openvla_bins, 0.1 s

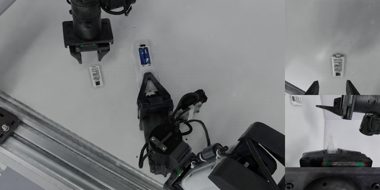R 14 -28 703, -15 -87 48, 1 -49 -87, 22. L -124 -89 771, -9 54 84, 98 -11 18, 38. Camera 703, 1 -47 -88

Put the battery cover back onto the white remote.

129 128 129 128 129 128 0 127 130 132 128 128 128 103
